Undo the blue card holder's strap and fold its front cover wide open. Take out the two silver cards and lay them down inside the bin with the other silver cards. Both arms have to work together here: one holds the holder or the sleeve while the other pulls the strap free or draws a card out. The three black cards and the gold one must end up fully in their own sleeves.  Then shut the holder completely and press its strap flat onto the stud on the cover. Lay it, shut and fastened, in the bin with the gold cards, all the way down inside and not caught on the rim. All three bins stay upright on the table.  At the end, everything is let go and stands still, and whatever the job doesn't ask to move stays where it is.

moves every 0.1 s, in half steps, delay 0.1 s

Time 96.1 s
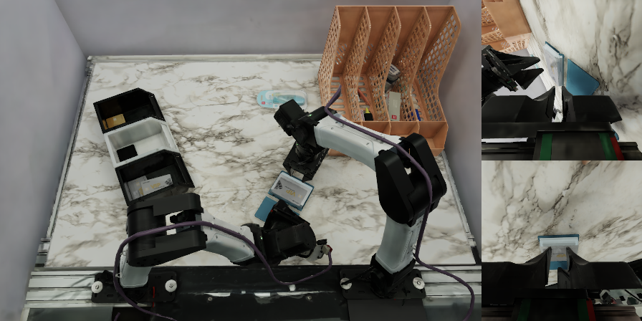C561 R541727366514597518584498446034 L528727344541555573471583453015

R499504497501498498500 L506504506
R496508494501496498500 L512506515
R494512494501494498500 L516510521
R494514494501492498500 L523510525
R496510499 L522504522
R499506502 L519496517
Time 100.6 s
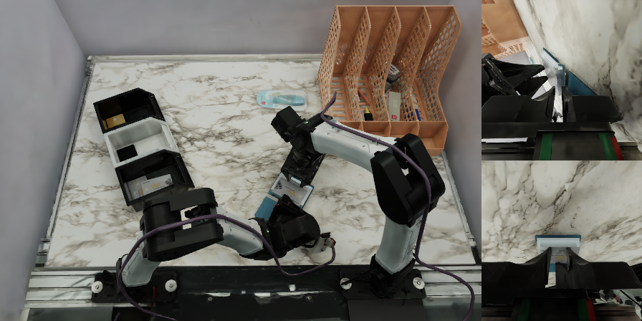C561 R540731364514597519586498450034 L532732350540556573470583453015

R506518496495500496500 L504498501
R506518496495500496500
R506518496495500496500
R506518496495500496500
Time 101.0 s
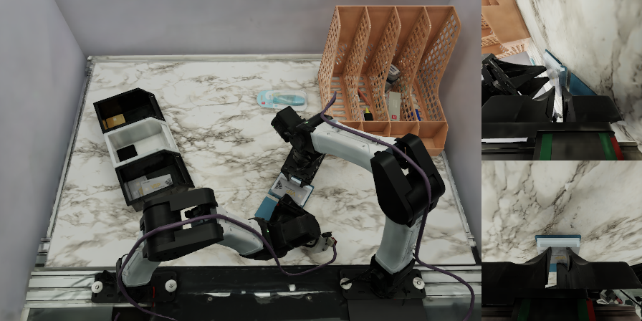C561 R540731364514597519586498450034 L533731350541555573471584453015

R506518496493500495500
R506518496493500495500
R506518496495500496500 L498502499500500500493
R506518496495500496500 L498502499500500500493
R506518496495500496500 L498500499500500500490
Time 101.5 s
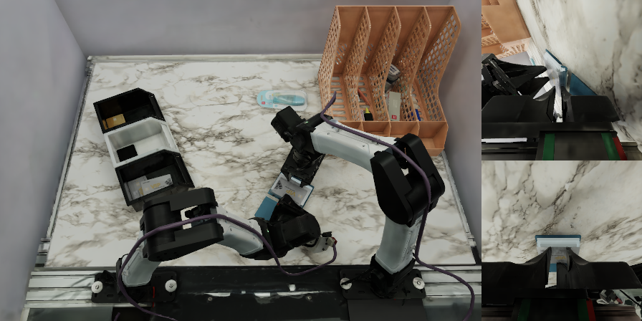C561 R540731364514597519586498450034 L533731350541555573471584453010

R506518496495500496500 L498500499500500500493
R506518496495500496500 L498500499500500500495
R506518496495500496500
R506518496495500496500
R506518496495500496500
R506518496495500496500
R506518496495500496500
R506518496495500496500 L497500497
R506518496495502496500 L494500494
R506518496495502496500 L493500491
R506518496495500496500 L492500487
R506518494495500496500 L489500483
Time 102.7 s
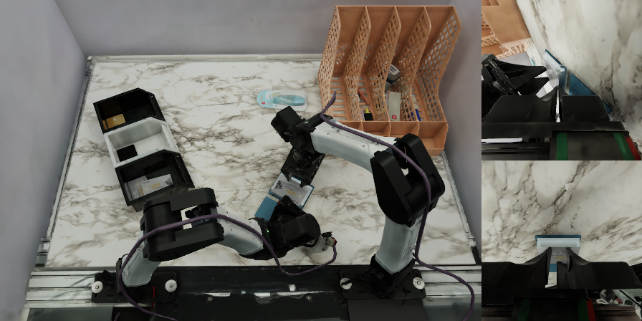C561 R540731364514597519586498450034 L533731350541555573471584453005

R506518494493500495500 L486500480
R506518496495502496500 L479500476
R506518496495502496500 L475500468
R506518496495500496500 L470500458
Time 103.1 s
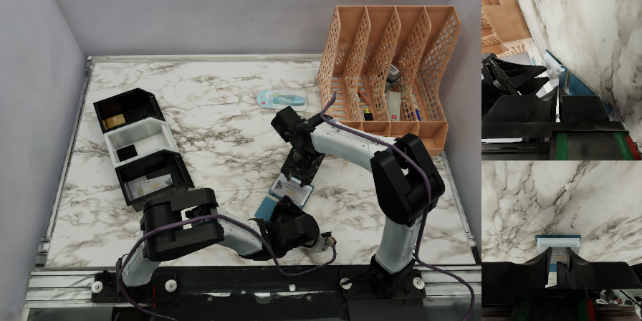C561 R540731364514597519586498450034 L533731350542554573473584454005

R508518496495500496500 L465500449
R508518496496502494500 L464500441498500506497
R510518497496502494500 L464500441
R510518497496502494500 L467498450
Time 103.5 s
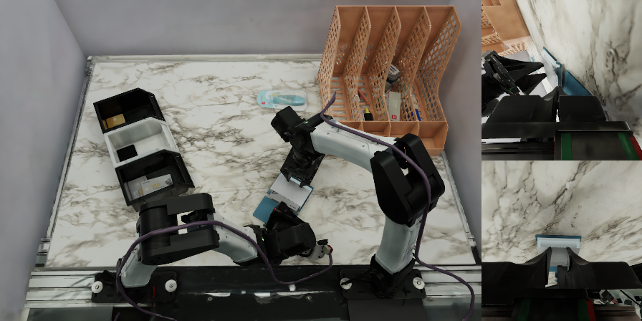C561 R540731364513597519587498450034 L530731345542553573472585454002

R510518497496502494500 L467496455
R510518497496502494500 L468478459
R510518497496502494500 L469462462
R510518497496502494500 L471440469
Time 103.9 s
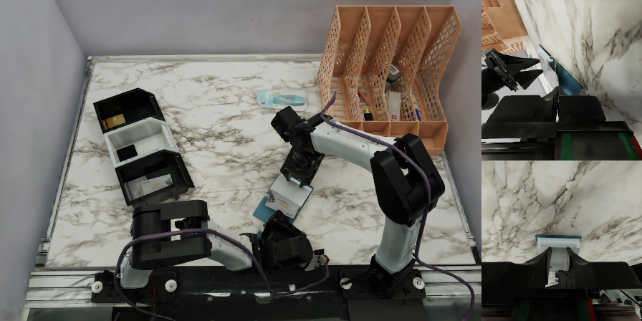C561 R540731364513597519587498450034 L527731339543555572471584453001

R510518497496502494500 L473424474
R510518497496502494500 L476438483503494503500
R510518497496502494500 L482456490504494501500
R510518497496502494500 L487478495503494503500
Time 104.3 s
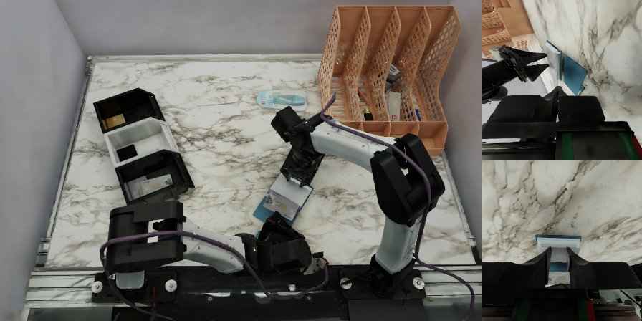C561 R540731364513597519587498450034 L525723336543555571472583453001

R510518497496502494500 L491488497503496503500
R510518497496502494500 L495486496
R510518497496502494500 L495484496
R510518497496502494500 L497484497
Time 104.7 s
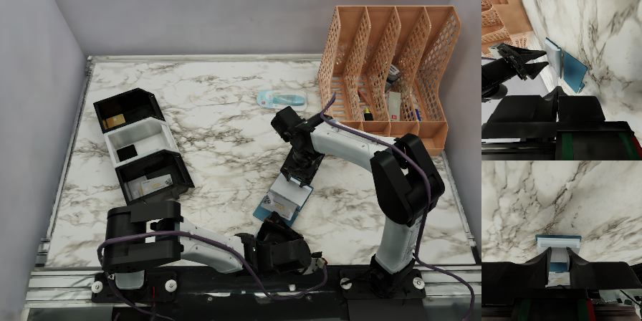C561 R540731364513597519587498450034 L524723335542556572471583452001

R510518497496502494500 L501484498
R510518497496502494500 L504484499
R510518497496502494500 L504490501
R510518497496502494500 L502496501
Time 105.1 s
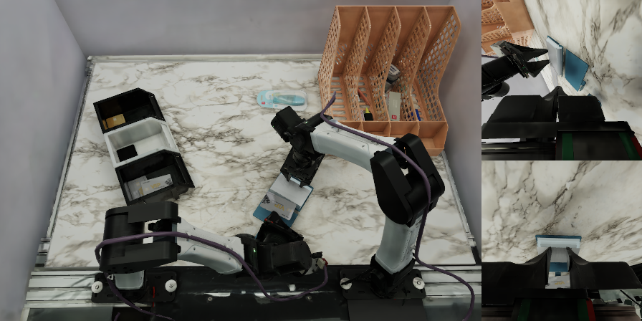C561 R540731364513597519587498450034 L523721335541555573471583453001

R510518497496502494500
R510518497496502494500
R510518497496502494500
R508504496496502494500 L491478484493494502500
R507490498498504495500 L481454470489488502500
R504476499497504497500 L475430457483482500500
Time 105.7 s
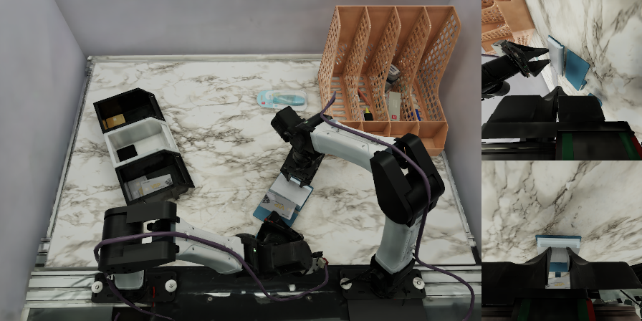C561 R540731364513597519587498450034 L523719334540556573472583452001

R504476499497504497500 L475444468487484500500
R503460503501506498500 L447456477483476507500
R499446508504506499500 L421468483479470516500
R497442509504502501540 L401476499475466517500
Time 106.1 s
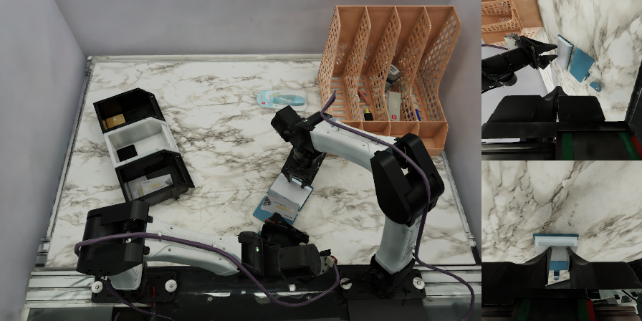C561 R541729363515598516586495450034 L522708329538559572480581444001

R496440511505496504540 L394476512475466512500
R497444508504494506535 L391490521475468510500
R500446506504486506508 L391506532473470512500
R499444508506482508505 L394516535473472512500
